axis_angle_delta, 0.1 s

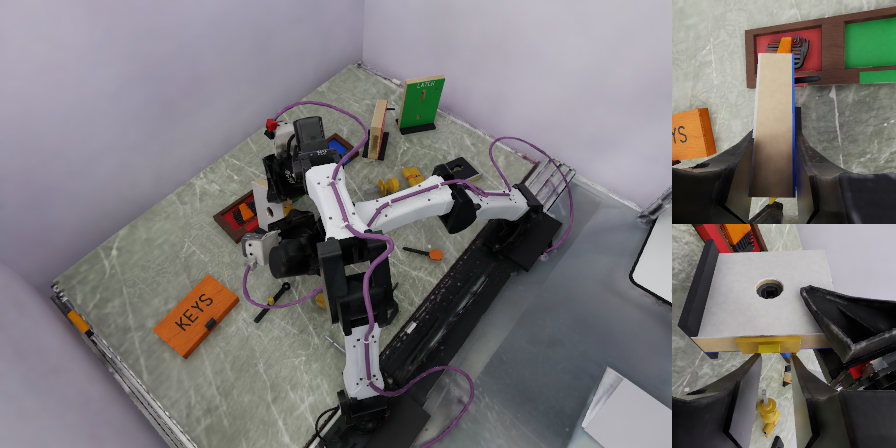R 363 127 161, 90 -14 -42, 36 -33 87, 27. L 435 104 170, 73 12 -67, -11 -95 -30, 30. Camera -47 446 939, 36 -41 -84, -75 -67 0

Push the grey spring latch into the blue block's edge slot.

right position: 0.5 -0.1 -0.5; rotation: -0.02 0.93 0.36 1.6; gripper: 2.6
left position: 0.0 0.0 0.0; rotation: -0.63 -0.77 0.11 0.1; gripper: 0.0
